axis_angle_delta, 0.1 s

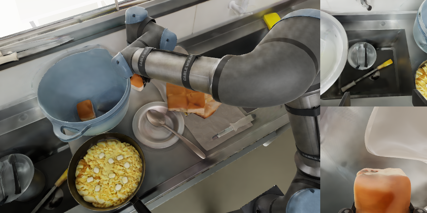R 697 -175 71, -10 13 -99, -80 -60 0, 60. L 379 407 432, 47 -1 -88, -1 -100 1, 88. Camera 152 5 798, 46 -24 -86, -47 -88 0

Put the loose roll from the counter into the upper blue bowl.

right position: 0.1 -0.7 2.3; gripper: 5.9
left gripper: 8.8
